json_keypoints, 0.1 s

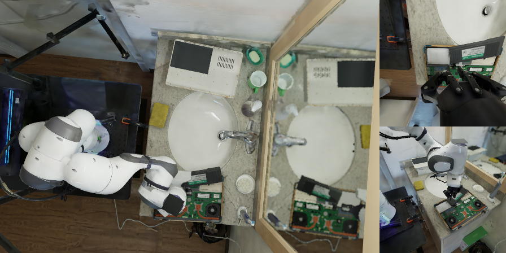R 437 -195 104, 0 0 -100, 100 4 0, 31. Camera 475 24 1512, 0 5 -100, 100 8 0
{"arm": {"points": [436.6, -195.3, 224.4, 411.3, -195.8, 104.4, 462.2, -193.7, 104.4]}}

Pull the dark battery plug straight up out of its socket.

{"arm": {"points": [450.3, -214.6, 207.1, 424.2, -215.3, 87.2, 475.4, -214.1, 87.0]}}
